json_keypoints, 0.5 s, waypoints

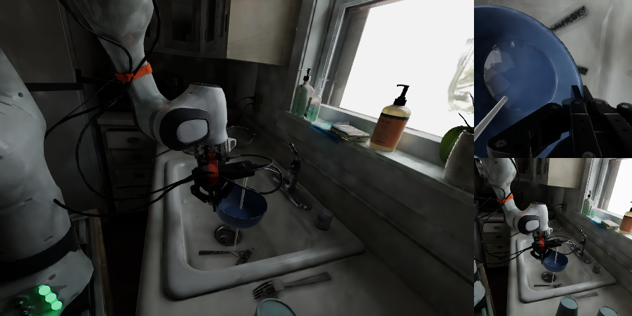R 378 -19 53, 11 -5 -99, -96 27 -12, 5. Camera 122 -419 441, 56 71 -42, 81 -58 11
{"arm": {"points": [364.6, -13.3, 172.2, 390.0, -22.0, 54.6, 366.5, -15.4, 51.6]}}

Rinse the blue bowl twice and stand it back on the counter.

{"arm": {"points": [382.0, -57.7, 230.4, 358.3, -50.8, 112.5, 339.9, -45.6, 118.2]}}
